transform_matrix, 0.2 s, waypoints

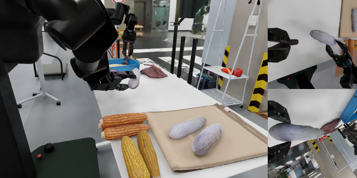R 428 -53 98, 83 46 -31, 49 -33 81, 53. L 458 188 172, -24 -53 -81, -97 15 20, 6. Camera 189 -874 426, 26 88 -40, 96 -28 0
right matrix: -0.269 0.487 0.831 0.428 0.825 -0.328 0.460 -0.053 0.496 0.809 -0.314 0.098; gripper: 0.053
left matrix: -0.017 -0.970 -0.244 0.458 -0.837 0.147 -0.527 0.188 0.547 0.195 -0.814 0.172; gripper: 0.006

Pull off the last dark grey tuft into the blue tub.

right matrix: 0.089 0.512 0.854 0.464 0.695 -0.647 0.315 -0.136 0.714 0.565 -0.413 0.087; gripper: 0.012
left matrix: -0.003 -0.994 -0.111 0.451 -0.831 0.064 -0.553 0.301 0.557 0.091 -0.826 0.161; gripper: 0.000
